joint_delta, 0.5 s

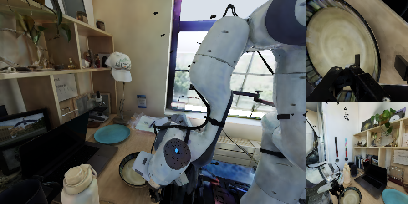R joints -5 12 14 -149 -85 152 47, 442 40 42, 32 -38 -87, -56 67 -49, 59. Camera 328 420 546, 25 -92 -31, -96 -27 4

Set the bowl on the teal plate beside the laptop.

R507500496500500497500499
